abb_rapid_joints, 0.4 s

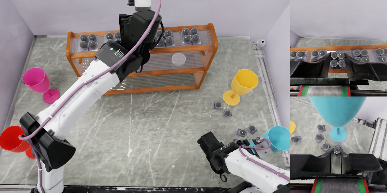R joints 28 75 19 -42 62 98, 166 -370 30, 35 -82 -46, -92 -40 1, 23. L joints -41 118 125 -34 -41 -16, 488 31 325, 94 7 -35, 6 -100 -3, 50. Camera -4 -7 852, 44 1 -90, 2 -100 -1
T_ROB_R: MoveAbsJ [27.6,74.9,18.9,-42.0,62.3,98.4], vmax, fine, tool0;
T_ROB_R: g_MoveTo 23.2;
T_ROB_L: MoveAbsJ [-40.7,118.4,125.0,-34.0,-41.5,-16.3], vmax, fine, tool0;
T_ROB_L: g_MoveTo 49.6;

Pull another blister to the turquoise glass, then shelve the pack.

T_ROB_R: g_MoveTo 17.5;
T_ROB_L: MoveAbsJ [-40.4,119.3,125.0,-32.4,-41.3,-16.6], vmax, fine, tool0;
T_ROB_L: g_MoveTo 44.8;
